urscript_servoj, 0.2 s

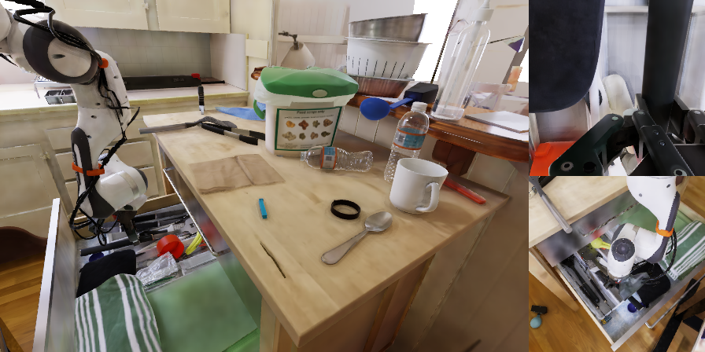R joints 8 65 6 -109 -92 172 116, 434 192 -366, 9 -2 -100, 27 96 0, 27. Camera 197 -634 310, 66 58 -47, 68 -73 4
servoj([0.1411, 1.1428, 0.1044, -1.9086, -1.6002, 3.0027, 2.0285])
rq_move(177)

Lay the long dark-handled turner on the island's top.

servoj([0.0976, 0.9673, 0.1646, -2.0721, -1.4114, 2.9611, 1.8247])
rq_move(255)
